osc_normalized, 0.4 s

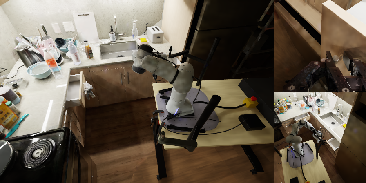R 569 -58 -90, 59 -56 -58, 76 13 64, 28. Camera -673 349 881, 70 -4 -72, -5 -100 0

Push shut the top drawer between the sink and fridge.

[0.453, 0.068, -0.051, 0.111, -0.290, 0.101, -0.05]
